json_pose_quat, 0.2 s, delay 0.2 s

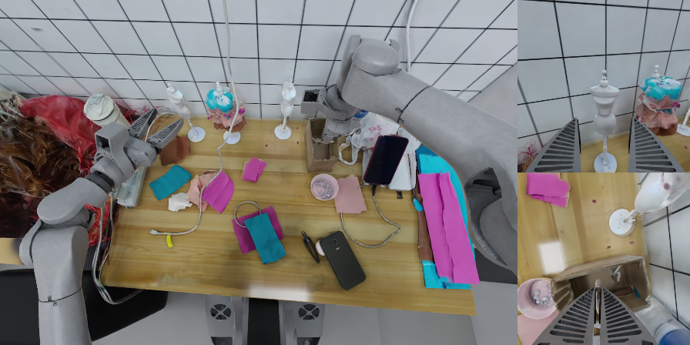R 496 -195 116, 5 -1 -100, 97 -25 5, 6. L 524 268 206, 87 -35 -34, -37 -93 0, 78. Base. Camera 142 -9 788, 34 3 -94, 0 -100 -3
{"right": {"position": [0.496, -0.195, 0.116], "rotation": [0.022, 0.791, 0.611, 0.017], "gripper": 0.006}, "left": {"position": [0.524, 0.268, 0.206], "rotation": [0.109, 0.804, -0.156, 0.564], "gripper": 0.078}, "base": [0.000, 0.000, 0.000]}

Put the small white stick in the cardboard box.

{"right": {"position": [0.496, -0.196, 0.064], "rotation": [0.021, 0.790, 0.612, 0.017], "gripper": 0.001}, "left": {"rotation": [0.108, 0.803, -0.157, 0.564], "gripper": 0.080}}
